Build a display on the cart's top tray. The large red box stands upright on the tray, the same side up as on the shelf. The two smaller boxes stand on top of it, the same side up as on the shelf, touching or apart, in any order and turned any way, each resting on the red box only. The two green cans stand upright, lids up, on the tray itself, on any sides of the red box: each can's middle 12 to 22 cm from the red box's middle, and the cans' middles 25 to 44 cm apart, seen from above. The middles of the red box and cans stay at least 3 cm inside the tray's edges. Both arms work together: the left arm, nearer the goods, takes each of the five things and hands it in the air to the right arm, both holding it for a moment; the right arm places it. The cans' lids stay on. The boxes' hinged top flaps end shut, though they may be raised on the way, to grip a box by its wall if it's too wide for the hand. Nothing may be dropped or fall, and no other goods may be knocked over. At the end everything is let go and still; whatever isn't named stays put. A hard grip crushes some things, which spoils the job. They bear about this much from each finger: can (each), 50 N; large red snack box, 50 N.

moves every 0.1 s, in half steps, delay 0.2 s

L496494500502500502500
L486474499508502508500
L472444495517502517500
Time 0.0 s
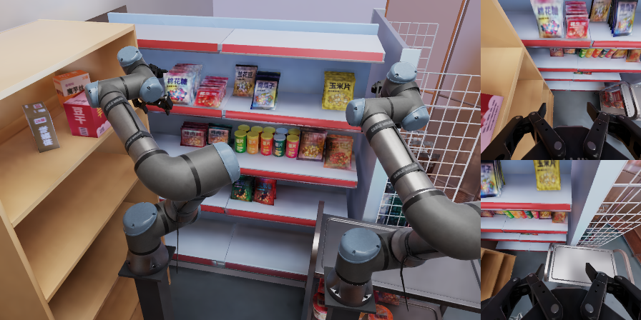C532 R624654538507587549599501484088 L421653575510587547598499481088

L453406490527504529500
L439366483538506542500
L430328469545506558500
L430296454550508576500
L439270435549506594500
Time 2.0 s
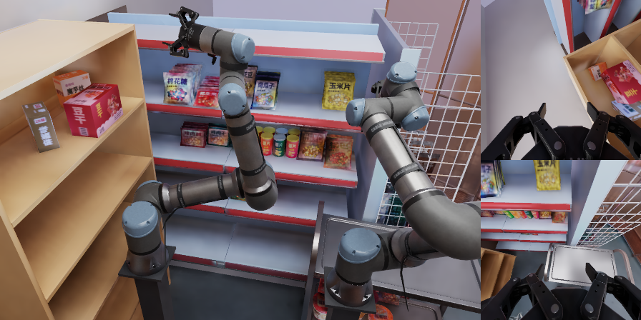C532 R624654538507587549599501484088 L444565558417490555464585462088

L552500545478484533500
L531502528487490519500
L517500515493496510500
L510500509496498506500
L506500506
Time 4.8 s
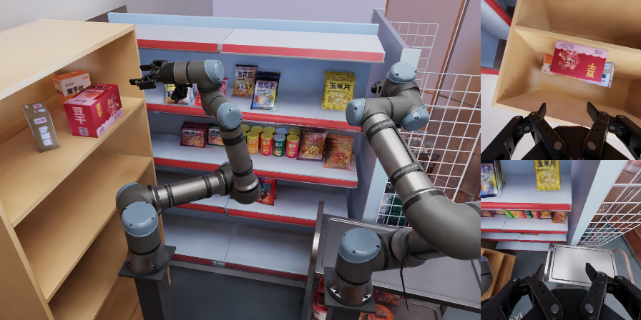C532 R624654538507587549599501484088 L401613560404516524479518404088

L418604466467498486500
L443576475475498489500
L463550484484500493500
L480528491492500496500
L490516495
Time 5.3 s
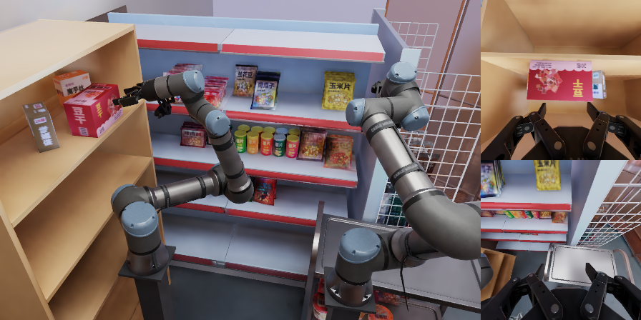C532 R624654538507587549599501484088 L388629555406528518481502402088

L496508498
L498504498
hold
hold
hold
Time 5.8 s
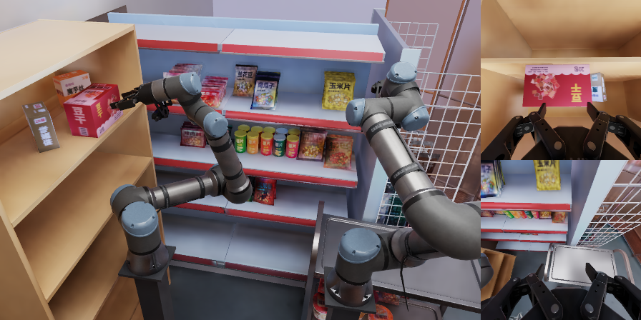C532 R624654538507587549599501484088 L387631555406529518481500402088

hold
L500500500500500500463
L500500500500500500463
L500500500500500500463
hold
L500500500500500500479
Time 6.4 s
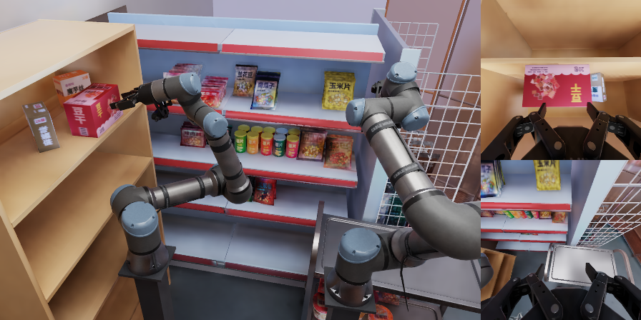C532 R624654538507587549599501484088 L387631554406529518481500402072

L500500500500500500493
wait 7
L490504503
L478508505
L466510506
L468510506
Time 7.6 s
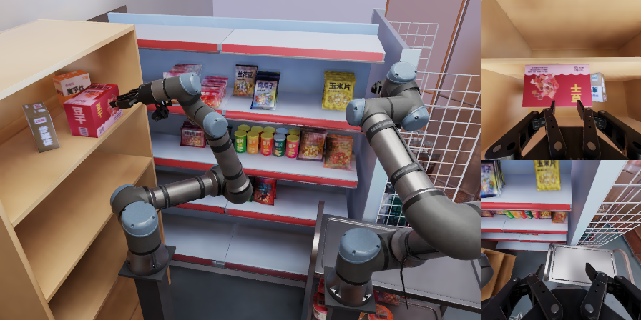C532 R624654538507587549599501484088 L386631555406529518481500402051

L462508508
L460506508
L456504508
L458502508
L460502508
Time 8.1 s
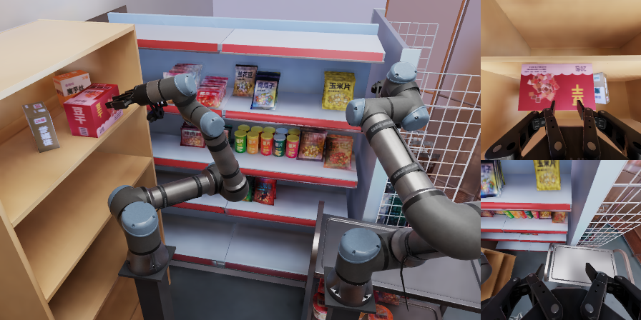C532 R624654538507587549599501484088 L381632556406529518481500402051

L462500506
L468490506
L474478503
L480466503
L484458503
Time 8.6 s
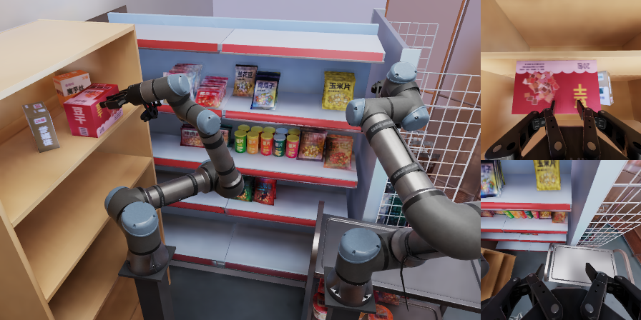C532 R624654538507587549599501484088 L375632557406529518481500402051

L486452503
L486450501
L486450501
L486450501
L488462501
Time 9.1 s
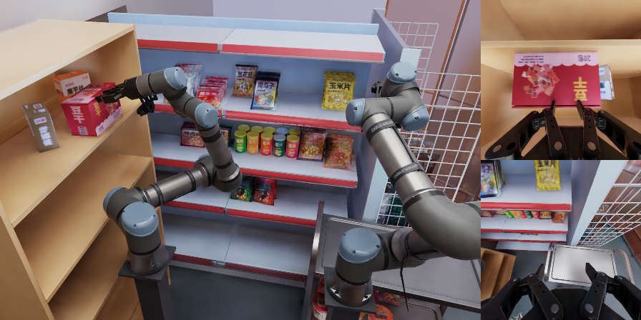C532 R624654538507587549599501484088 L373625557406529518481500402051

L492474500
L506486498
L520494495
L528498495
L536504492
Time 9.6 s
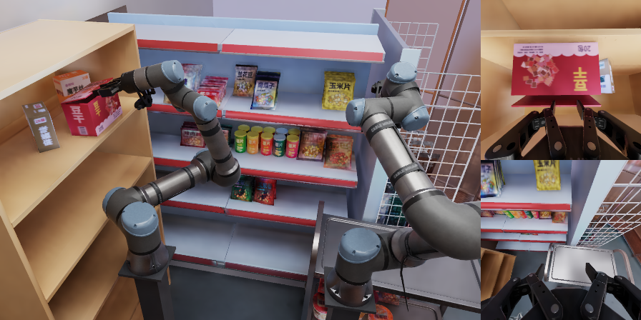C532 R624654538507587549599501484088 L373621557406529518481500402051

L538508492
L534510494
L523510483
L513510473
L502508464500500502500
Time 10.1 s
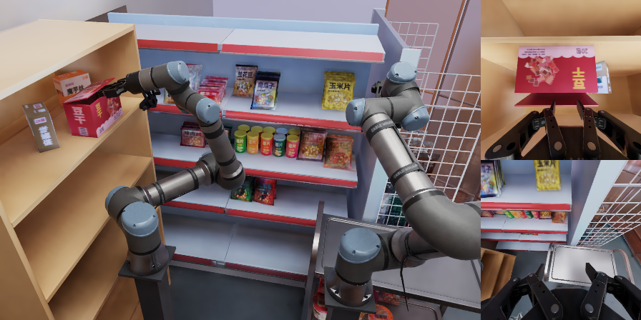C532 R624654538507587549599501484088 L378622556406529518481500402051

L496508458
L494506464
L492506464500500504500
L492506466
L492506466
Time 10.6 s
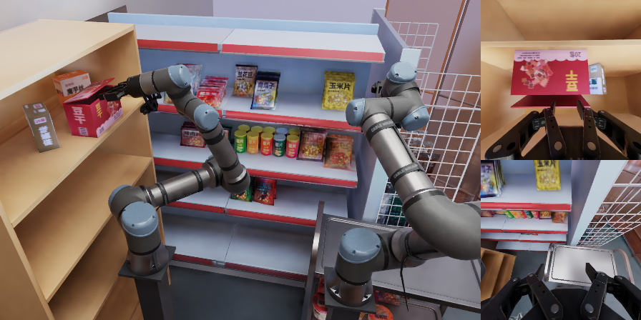C532 R624654538507587549599501484088 L378623551406528518481500402051

L492506466
L492506468
L492504470502500502500
L495504474
L495504478
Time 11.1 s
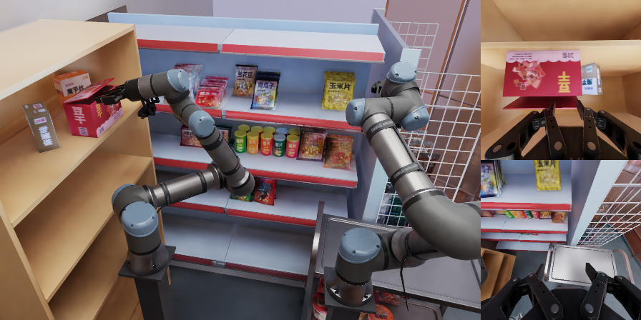C532 R624654538507587549599501484088 L377624546405526518481499402051

L495504480
L495504480
L495502482
L495502482500500502500
L495502484
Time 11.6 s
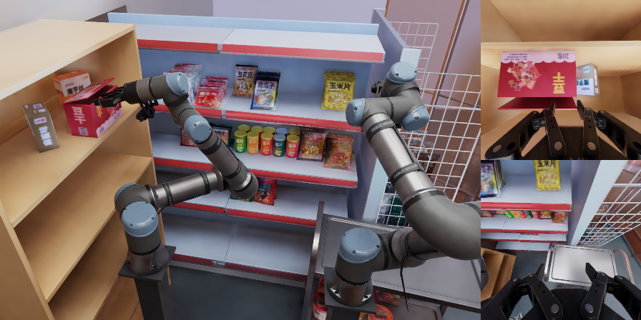C532 R624654538507587549599501484088 L377624543405526518481500402051

L495502486
L495502488
L497502488
L497502490
L497502490
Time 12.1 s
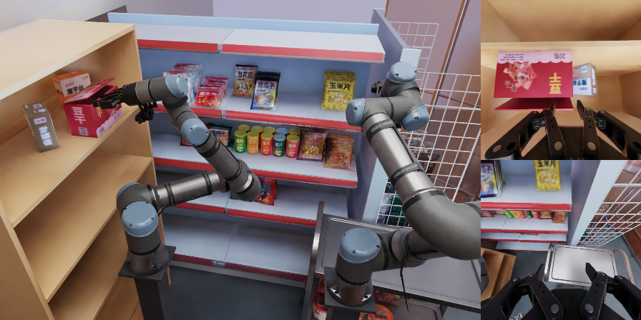C532 R624654538507587549599501484088 L376625541405525518481500402051

L497502490
L495502490
L495502490
L495502490
L497502490
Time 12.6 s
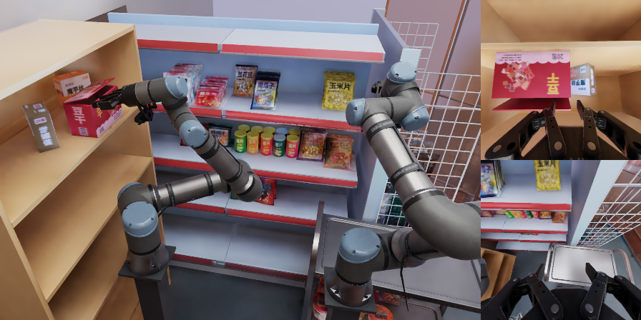C532 R624654538507587549599501484088 L376625540405525518481500402051

L497502490
L498502492500500502500
L498502492
L498502494
L498500496
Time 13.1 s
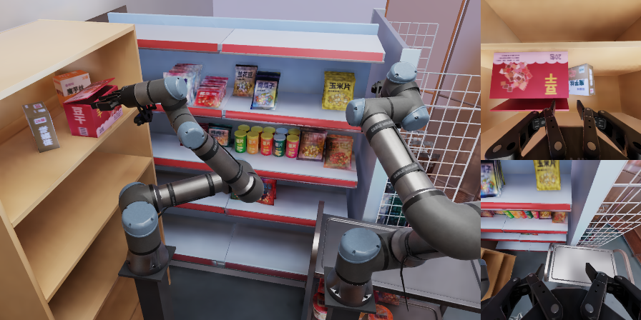C532 R624654538507587549599501484088 L376625539405524518481500402051

hold
hold
hold
hold
L488500503502500502500
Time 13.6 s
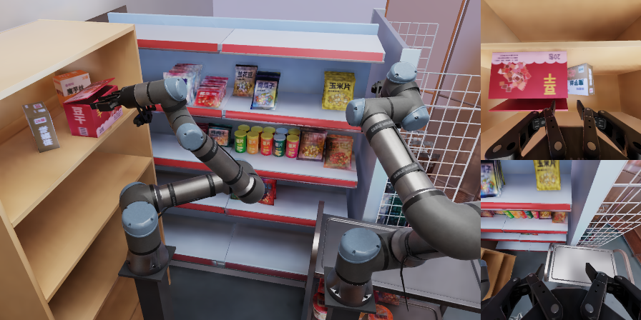C532 R624654538507587549599501484088 L376625538405524518481499402051

L480502503502500506500
L468500506502502508500
L460498508503500510500
L468498508502500508500
L466494508502500506500
L466490508500500506500
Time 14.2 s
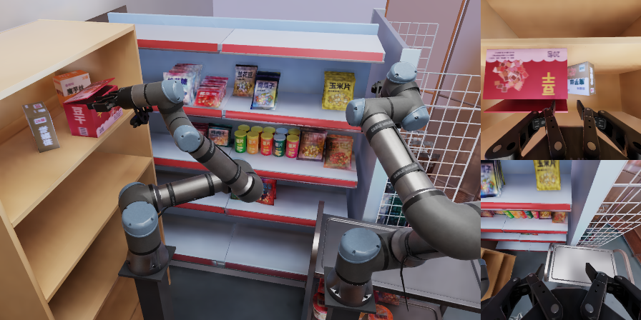C532 R624654538507587549599501484088 L372625539404520519481500402051

L462484510
L458482510
L466486508
L466484508
L464484508
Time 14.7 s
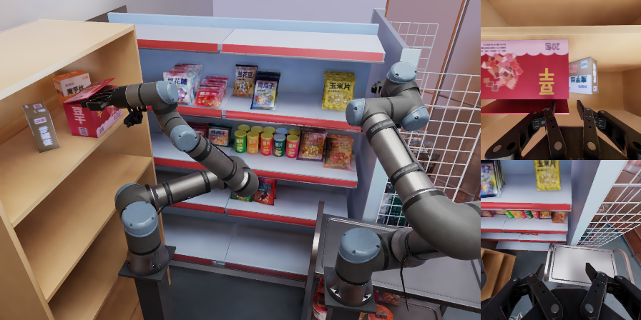C532 R624654538507587549599501484088 L366624540403518519481500402051

L464486508
L462486508
L458486508
L462488508
L466490508
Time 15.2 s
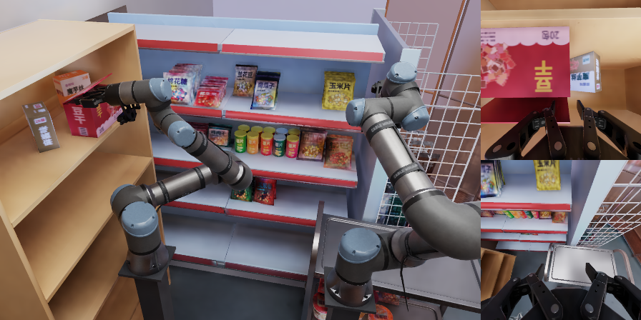C532 R624654538507587549599501484088 L361621541403518519481500402051

L472492507
L482506505500500494500
L488518505497500486500
L494528502497500478500
L496536502495500472500
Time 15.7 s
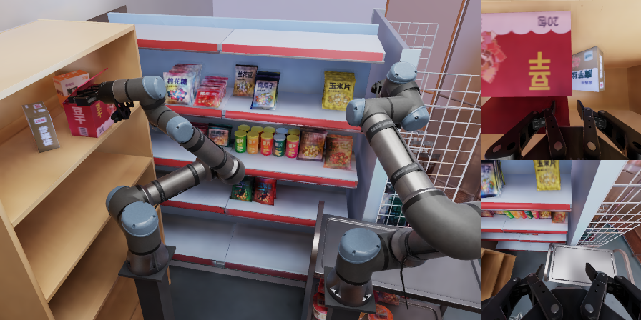C532 R624654538507587549599501484088 L357621542404519519481500402051

L496536502494500466500
L496536504492500460500
L494534504492502456500
L494532506492502454500
L496530506494502464500
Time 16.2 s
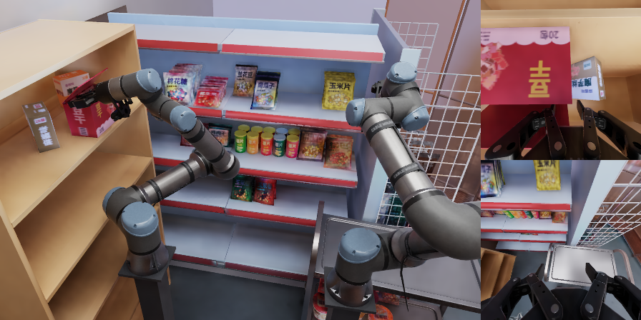C532 R624654538507587549599501484088 L356626542408536517481500402051

L498528506497502476500
L500520506497500486500
L500512504500500494500
L500506502500500498460
L500502502500500498460
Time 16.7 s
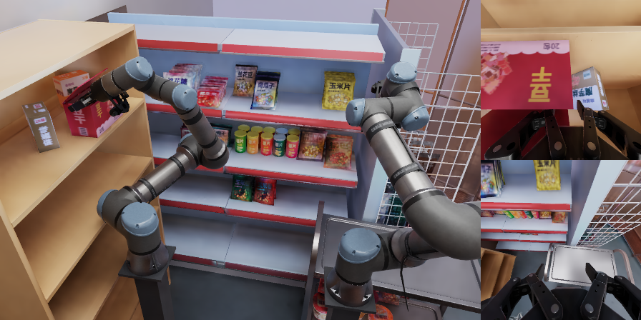C532 R624654538507587549599501484088 L355630542415549517480500402051

L500502502500500500460
hold
L500500502500500500466
L500500502500500500481
L500498502500500500487
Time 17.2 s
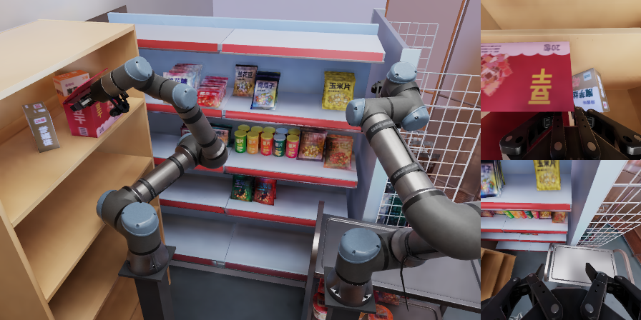C532 R624654538507587549599501484088 L355631542415550517481500402013

L500498502500500500487
L500500500500500500487
L500500500
hold
hold
